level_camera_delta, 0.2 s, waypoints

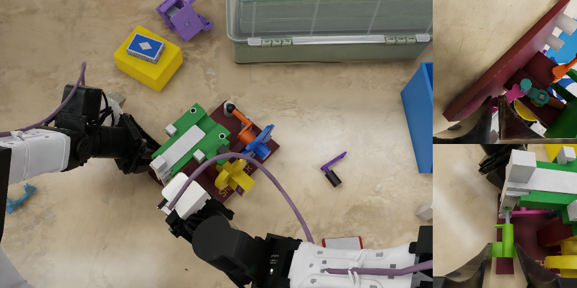R -62 765 200, -61 41 68, 69 -15 71, 26. L -105 818 303, 74 65 20, 49 -71 50, 11. Camera 849, -1 93 38, 100 1 0

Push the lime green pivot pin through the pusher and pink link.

R499500500501500501474 L498494498497500502498
